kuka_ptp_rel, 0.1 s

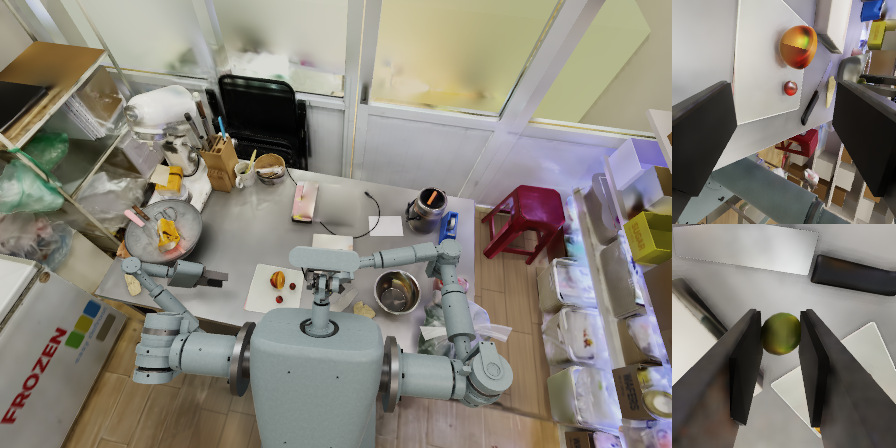R joints -143 -93 -2 103 79 -86 53, 324 4 130, 1 8 -100, -79 61 4, 22. L joints 26 80 41 107 108 143 -18, 319 411 133, 14 -83 -54, 10 -53 84, 60. Camera -134 -43 1371, 51 3 -86, 9 -100 2

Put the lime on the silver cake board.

R: PTP_REL {A1 -0.53, A2 -3.65, A3 -0.90, A4 -3.89, A5 -0.42, A6 0.87, A7 0.03}
R: GRIP(18.6)
